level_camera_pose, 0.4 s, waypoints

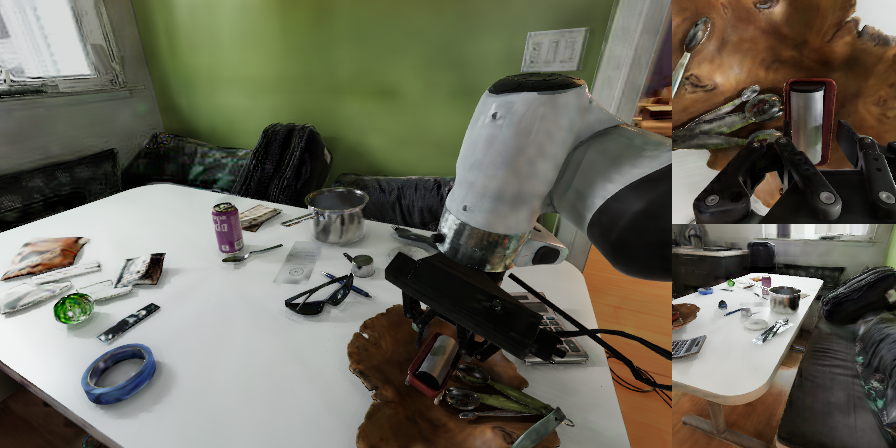R 128 359 336, -12 99 9, -76 -14 63, 48. Camera 433, -1 43 90, 100 3 0
R532590334488599509424486563048

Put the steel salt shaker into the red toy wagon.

R533570334489599508423487563049
